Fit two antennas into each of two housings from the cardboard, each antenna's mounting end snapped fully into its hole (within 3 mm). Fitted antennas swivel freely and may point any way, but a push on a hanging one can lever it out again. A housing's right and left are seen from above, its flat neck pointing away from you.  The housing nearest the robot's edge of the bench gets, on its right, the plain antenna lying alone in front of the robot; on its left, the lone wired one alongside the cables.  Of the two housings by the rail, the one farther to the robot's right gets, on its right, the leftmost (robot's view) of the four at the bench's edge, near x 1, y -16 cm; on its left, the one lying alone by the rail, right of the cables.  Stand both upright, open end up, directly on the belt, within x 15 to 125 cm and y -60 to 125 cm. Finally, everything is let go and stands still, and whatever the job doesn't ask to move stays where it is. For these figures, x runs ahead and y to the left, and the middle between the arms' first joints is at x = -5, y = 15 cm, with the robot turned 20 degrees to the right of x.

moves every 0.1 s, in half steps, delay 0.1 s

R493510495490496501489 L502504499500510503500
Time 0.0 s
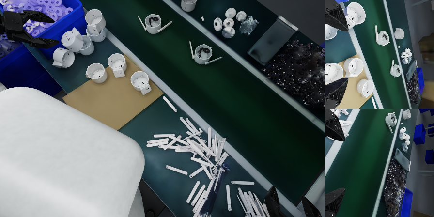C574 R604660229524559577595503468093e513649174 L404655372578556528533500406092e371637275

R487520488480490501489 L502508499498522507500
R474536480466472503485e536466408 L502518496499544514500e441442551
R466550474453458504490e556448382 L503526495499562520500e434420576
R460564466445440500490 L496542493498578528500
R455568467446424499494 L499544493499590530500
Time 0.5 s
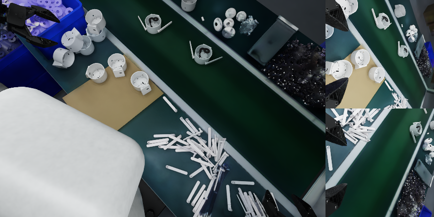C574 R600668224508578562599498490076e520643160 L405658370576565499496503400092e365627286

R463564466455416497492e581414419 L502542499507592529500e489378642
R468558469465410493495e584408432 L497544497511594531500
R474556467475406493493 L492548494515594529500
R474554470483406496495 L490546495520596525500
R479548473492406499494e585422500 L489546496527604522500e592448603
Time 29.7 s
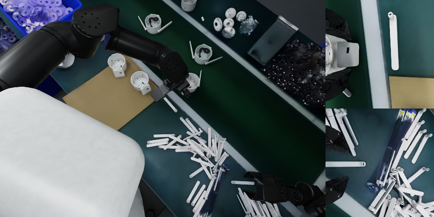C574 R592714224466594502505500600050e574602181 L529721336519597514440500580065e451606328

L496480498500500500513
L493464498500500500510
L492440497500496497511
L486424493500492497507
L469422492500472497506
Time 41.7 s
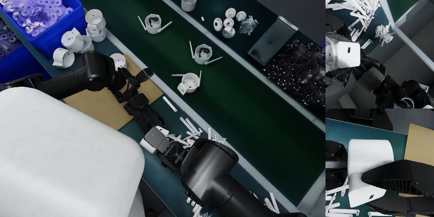C574 R503688261474594521564500577013e570612194 L504667271563516424456427448051e388642294

R500494506 L500506503
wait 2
R498498501
R498498501
R497498503
R498498501
R498498501501500502519
R498498501501500502519
R498498501500500500516
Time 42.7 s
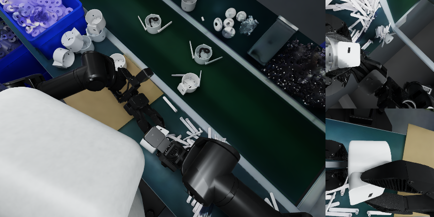C574 R503687261473594522564500577019e571610195 L504669271563518425457427447051e388642294

R503502497499500498507 L500492497
L500492497
L500494497
hold
hold
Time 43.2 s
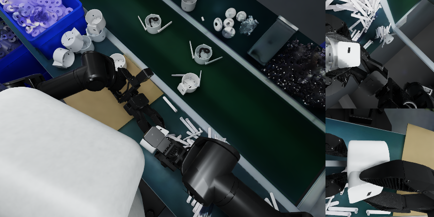C574 R503687261473594522564500577031e572608194 L504668271563517424457427447051e388642294

hold
R500500497
R508496493
R512490489e515468493
R528484478e522448468
R548480466
R560488447500482497505 L499500498505500496490
R563494435502466499505 L499498498509500492490
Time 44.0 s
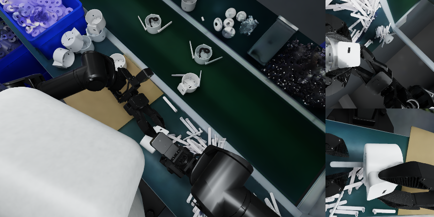C574 R509684256472594522562500579031e574600186 L504668271563517424456427447051e387642293

R560512416499444498509 L495494494524500479490
R555526407497428497506 L491490489538502470490
R550542406496412495508 L480488477551502458490
R539536432493442495506 L484494482534502473490
R540540436496440495500 L479496476536502471490
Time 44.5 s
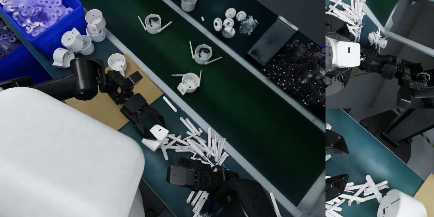C574 R520687238465594505511499599041e573588166 L502666269568522430442458430051e378638289

R539546432502416499506e500512503 L483498480557500453490
R552564417497406497500 L473496466565500446490e436468442
R548570424497410497505 L471506464563500448490e450474440
R545572429499412498500 L475508469563500445490
R531572441499430498500 L476520476560500450490
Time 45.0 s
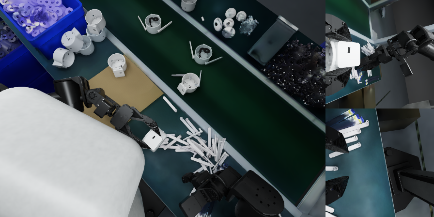C574 R530700220473594480438499579049e574591170 L498664264579524443439527426051e366632279

R523568456499448498500e501538541 L477524477556500454490
R510552472498470501500e498534525 L484520488544500465490
R504538489498486501500 L488516492530500474490
R501520502 L496508501517498486490e506508479
R500508503 L498506501505498496490e504506483
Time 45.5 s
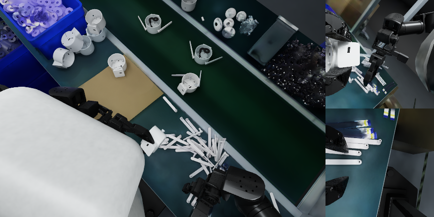C574 R534714212482594471416500553050e575597179 L494668259586517452456573447051e364631272

hold
hold
hold
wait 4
R507500502500502500474
R513500502500504500474
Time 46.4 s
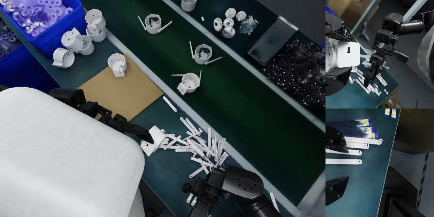C574 R534714212482594471415500553047e575597180 L494668259586517452456573447051e364632271

R513506502502504499480
R511512504502502499493
R507520502
R503526500
R499528498
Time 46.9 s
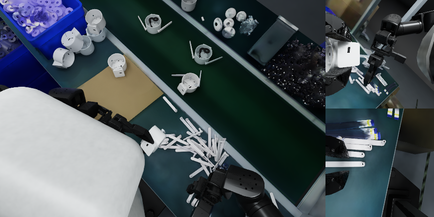C574 R536718212482594472416500555025e575598181 L494668259586517452456573447051e364632271

R500526497
R500520497
R500514497
R499508498500500500475
R500506500500500500475
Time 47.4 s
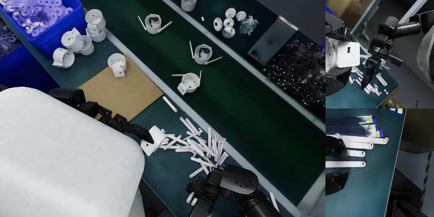C574 R536722212482594472416500555021e574601183 L494668259586517452456573447051e364632271

R500502500500502500483
R502502499500502500488
R502500499500500500488
R499500498500500500488
R499490498
R502478499
R501454502500502500490
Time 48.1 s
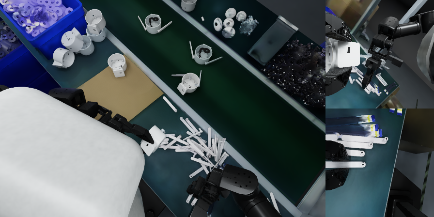C574 R536721212481594471416500555013e574599181 L494668259586517452456573447051e364632271

R500438506500504500490
R490428525502520499490
R483424539502536499490
R471434558503560500490
R462446573503578500490
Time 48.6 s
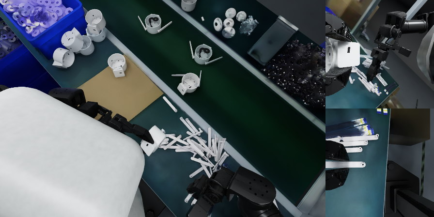C574 R533706217476594475430501571013e574594174 L494668259586517452456573447051e364632271

R453458580501588502490
R446464584501592502490e487512469
R443470584500594500490e490524485
R439474579503590503490
R457484551503556503490
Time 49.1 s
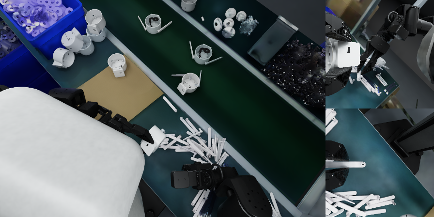C574 R522697240468594505514500599012e572597169 L494668259586517452456573447051e364632271

R455486549500550503490
R454490572498572501490
R435486578501560502490
R434488568504544502490e459612565
R444490557504524502490e457594551
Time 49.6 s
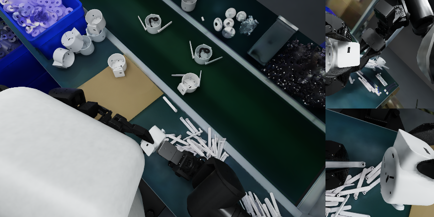C574 R511696255475595520561499580012e570610180 L494668259586517452456573447051e364632271

R446492542501510504490
R468496530
R479498518
R491500508
R495498504
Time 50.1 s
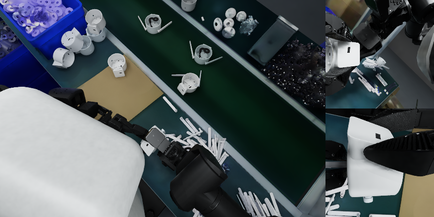C574 R503695261474594521564500577013e563622189 L494668259586517452456573447051e364632271

hold
hold
R500496503
R500492503
R498488504
R500488503
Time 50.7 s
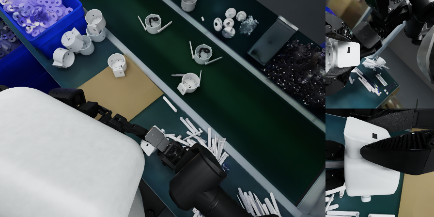C574 R503694262475594521564500577013e563623190 L494668259586517452456573447051e364632271

R500488503
R500490503
R500490503e509488511
R498490501e512486511
R504490505
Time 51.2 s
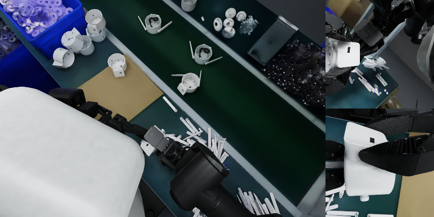C574 R503692262474594521564500577013e564622191 L494668259586517452456573447051e364632271

R503492503
R503494503
R500496503
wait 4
R498510501
R500520500
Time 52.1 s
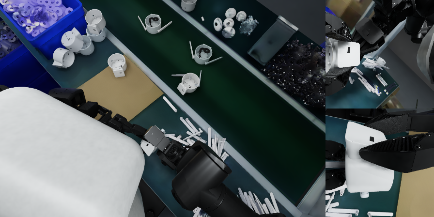C574 R503691262474594522564500577013e564621191 L494669260586517452456573447051e364632271

R500524497
R502522496
R502508499
R503498497e509486508
R502496499e509486508
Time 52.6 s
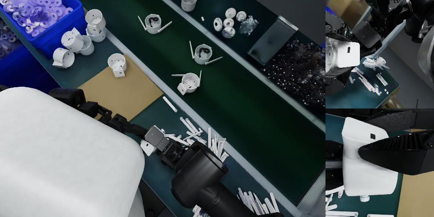C574 R502694262474594521564500577013e565621191 L494669260586517452456573447051e364632271

R507500502
R503502497
hold
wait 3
R500498497
R499496498
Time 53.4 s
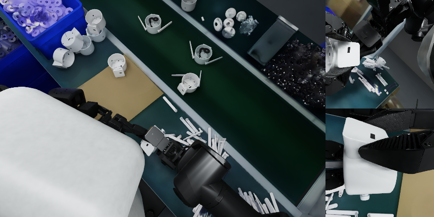C574 R503694262474594522564500577013e566619192 L494669259586517452456573447051e364632271

R498494501
R500494503e509484508
R500492503e514480509
R505492503
R503492503
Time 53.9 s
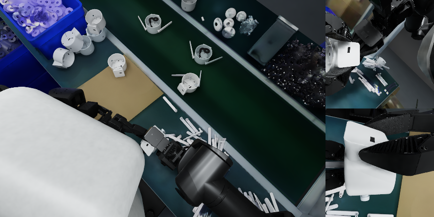C574 R503692262474594521564500577013e567617193 L494669259586517452456573447051e364632271

R500490503
R501488504
R498492504e509484508
R497496505e509484508
R503498503
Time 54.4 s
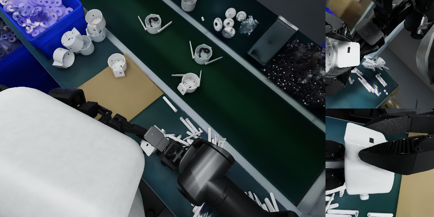C574 R503691262474594521564500577013e568616194 L494668259586516452457573447051e364632271

hold
hold
hold
hold
R500510500
R500522500
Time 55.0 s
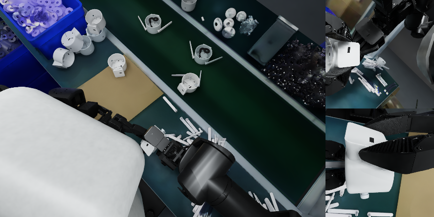C574 R503691262474594522564500577013e568615194 L494668259586517452457573447051e364632271

R500526497
R500520497
R502506499e509484508
R502496499e511480509
R507496502
